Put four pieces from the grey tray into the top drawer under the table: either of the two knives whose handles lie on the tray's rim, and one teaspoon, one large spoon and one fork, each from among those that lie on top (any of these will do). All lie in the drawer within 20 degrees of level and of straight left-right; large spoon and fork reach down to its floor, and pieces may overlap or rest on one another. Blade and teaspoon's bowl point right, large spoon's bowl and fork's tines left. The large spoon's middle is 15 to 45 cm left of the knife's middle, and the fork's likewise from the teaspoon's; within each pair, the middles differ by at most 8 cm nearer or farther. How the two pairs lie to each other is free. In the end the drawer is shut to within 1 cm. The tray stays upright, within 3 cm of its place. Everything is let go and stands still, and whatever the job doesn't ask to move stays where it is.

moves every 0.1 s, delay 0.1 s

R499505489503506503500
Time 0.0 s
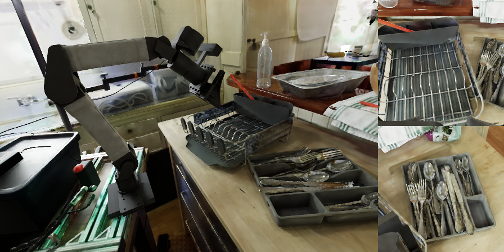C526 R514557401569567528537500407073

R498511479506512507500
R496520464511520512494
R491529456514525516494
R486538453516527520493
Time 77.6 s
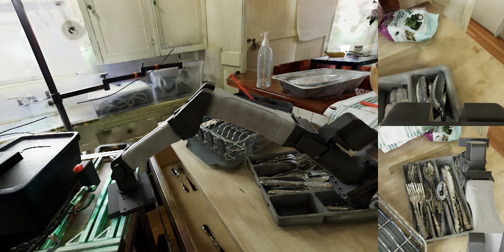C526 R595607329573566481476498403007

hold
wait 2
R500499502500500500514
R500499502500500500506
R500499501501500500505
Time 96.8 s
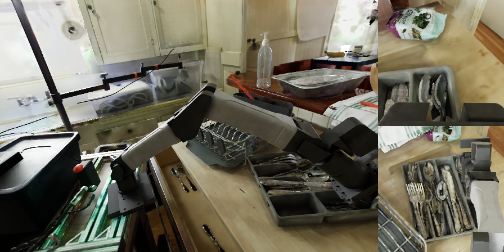C526 R595608329575565489486499401009

R497501500
R497501500
R497501500
R497501500
R497501500
R498500500
R499498500
R499497500
R499496500
R498496500
R498495500
R499495500
R499496500
R499496500
R499496500
R499496500
R501496500
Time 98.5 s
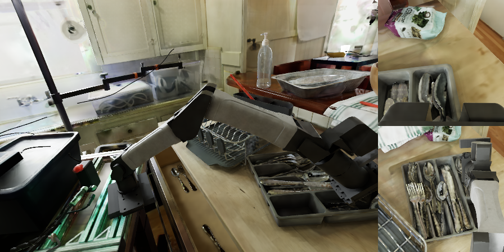C526 R594608328574567489486499401009

R502496500
R502496500
R503495500
R504496500
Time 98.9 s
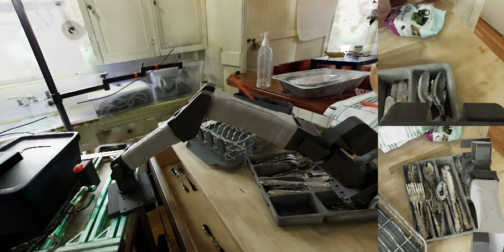C526 R594608329573568489485499401009

R504496500
R504496500
R504496500
R504495500
R504494500
R504493499
R504492499
R505492499499500496500
R506492499499500496500
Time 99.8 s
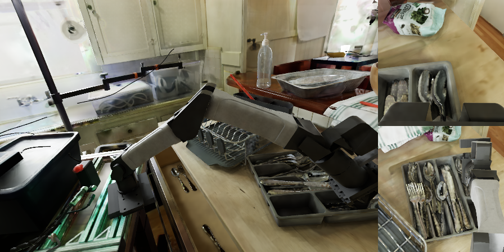C526 R593608329572568489485499401009

R506492499499500496500
R506492498499500496500
R506492498499500496500
R506492498499500496500
R506492499499500496500
R505493499499500497500
R504494499
R502495499
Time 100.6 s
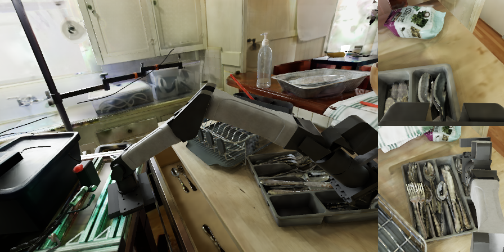C526 R594607328573567488485499401009

R501496499
R501496500
R501497500
R500497500
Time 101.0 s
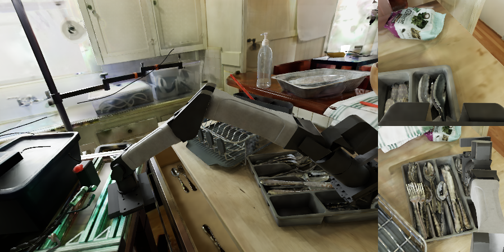C526 R594607328574567488485499401009

R500497500
R500497500
R500497500
R500497500
R500497500
R500497500
R500498500
R500498500
R500499500
R500500500
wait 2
R500501500500500500492
R500500500500500500492
hold
R499502500
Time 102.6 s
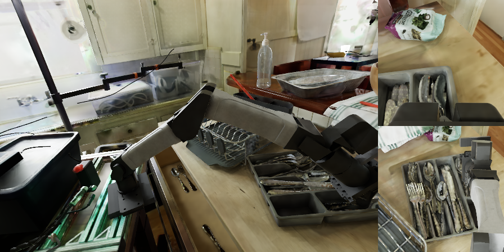C526 R595607328574566488486499401000

hold
hold
hold
hold
R499502500
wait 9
R499499500501500500514
R499497500500500500511
R499496501500501500510
R500494501500502500500
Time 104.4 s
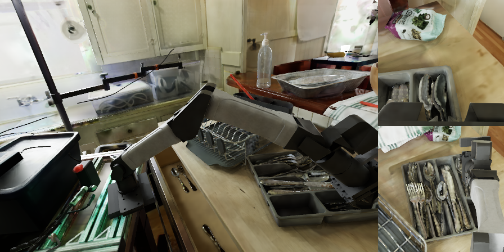C526 R595607328574566488486499401010

R500493500500504500500
R499493499501506500500
R500493500501507500500
R500492501501507500500
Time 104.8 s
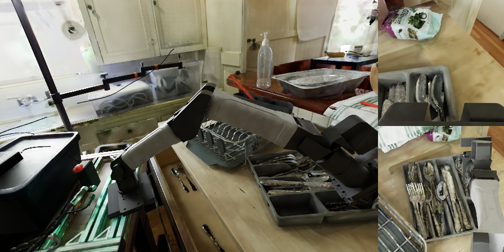C526 R594607327573567486482498402010

R501492502501505500500
R501492503501504500500
R502492503501503499500
R503490503
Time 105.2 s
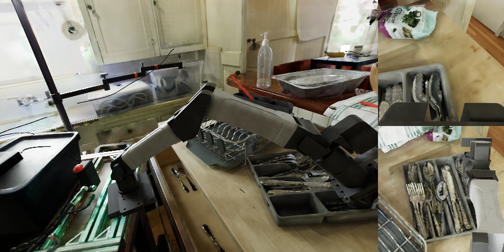C526 R594608327572568482478498402010

R503490503
R503490503
R503490502
R503491501
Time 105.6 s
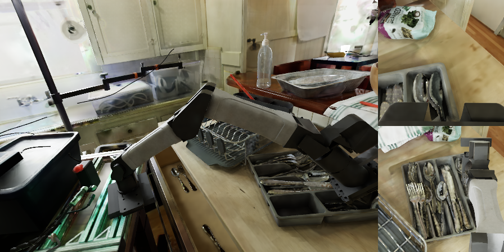C526 R594607328571568482477499403010

R502493500
R501495500
R501497500
hold
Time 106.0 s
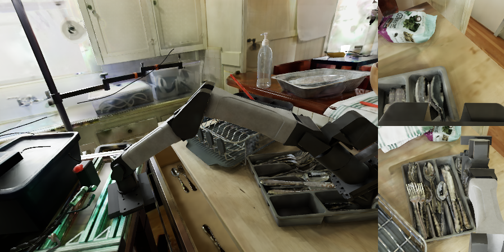C526 R594605328572567482476499403010

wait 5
R499502499
R499502498
R499504497
R499506497
R499508497
R499510497
R499511497
R499512496
R499513497
R499514497
R499515496
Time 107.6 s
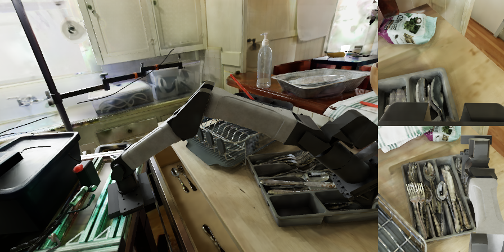C526 R595605328573566482476499403010

R498516496
R498516497
R497516497
R497516497
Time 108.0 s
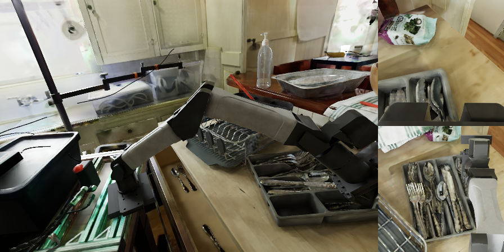C526 R595605328573566481476499403010

R497515497
R498513497
R500508498
R501506499
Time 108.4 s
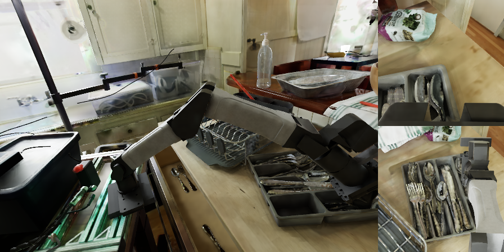C526 R595607328573566482476499403010

R500507499
R498508499
R498508500
R498508500
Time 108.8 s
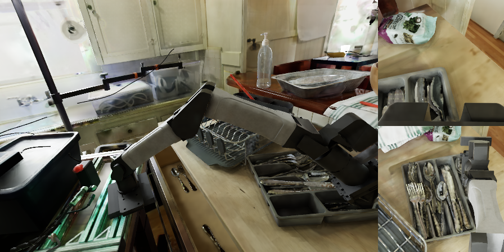C526 R595607328573565481477499403010

R498507500
R498507500
R498507500
R498507500
R498506500
R499504500
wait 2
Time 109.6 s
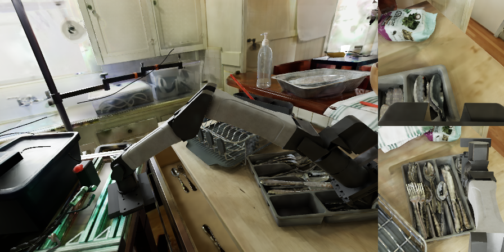C526 R595608328573566482477499403010

R499501500500501501490
R499501500500501501490
R499502500
R498502501
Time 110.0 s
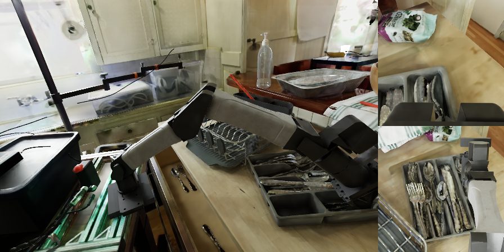C526 R595608328573565482477499403004

R498502500
R498502501
R498502501
R498502501
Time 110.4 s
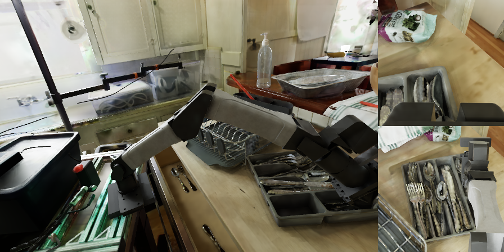C526 R595608327573566481477498403004

R498502501
R498502501
R498502501
R498502500
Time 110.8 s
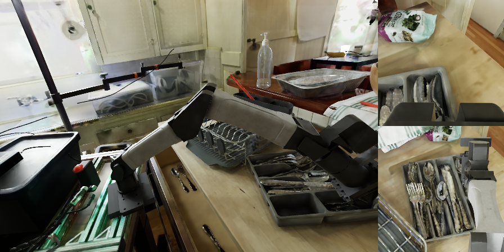C526 R595608327573566481476498403004

R498502500
R498502500
R498502501
R499502501
R499502501
R498502500
R499502500
R499502500
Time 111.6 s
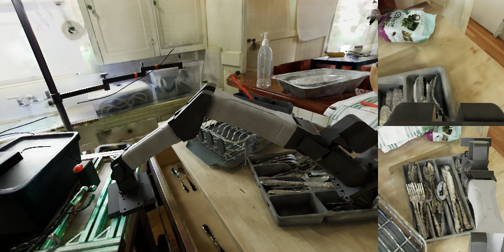C526 R595608327573566481476498403004

R499501501
R499500501
R499498501
R499496501
R499494501
R499493501
R500484503
R501476506
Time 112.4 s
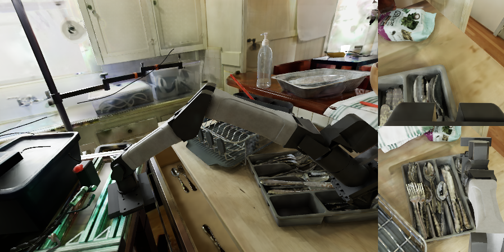C526 R594607327572567481476498403003

R501465509
R503453512500499496498
R502441518499499495498
R500431523499499494498
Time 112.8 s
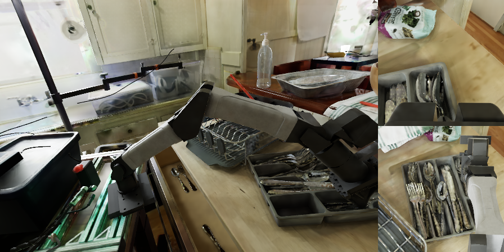C526 R593605329569570482476498403002

R498428523499499493498
R497426520499500492498
R500433512499500491498
R506442504498501489500
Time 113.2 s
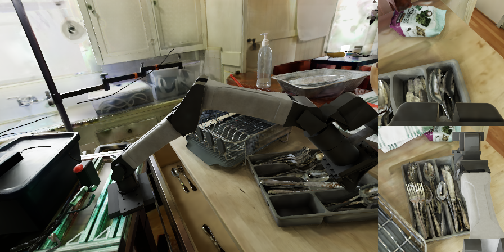C526 R589598337565574483477498403000

R511448499497500488500
R512449499497500487500
R500500500500500500500
R500500500
